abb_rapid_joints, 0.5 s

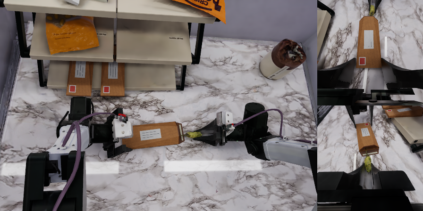R joints 15 123 52 32 -66 -37, 360 -57 18, 8 97 -24, 100 -8 1, 18. L joints 2 116 59 -22 66 78, 349 178 18, 9 -91 -41, -99 -10 0, 80. Camera 144 210 858, 35 -15 -92, -3 -99 15
T_ROB_R: MoveAbsJ [14.6,122.6,52.1,32.1,-66.4,-37.0], vmax, fine, tool0;
T_ROB_R: g_MoveTo 18.1;
T_ROB_L: MoveAbsJ [1.5,116.5,59.1,-21.6,66.1,78.0], vmax, fine, tool0;
T_ROB_L: g_MoveTo 79.6;

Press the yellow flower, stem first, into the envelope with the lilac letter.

T_ROB_R: MoveAbsJ [13.7,119.8,54.2,10.4,-70.1,-54.4], vmax, fine, tool0;
T_ROB_R: g_MoveTo 4.2;
T_ROB_L: MoveAbsJ [-2.3,116.8,57.7,-21.6,68.5,80.1], vmax, fine, tool0;
T_ROB_L: g_MoveTo 66.9;
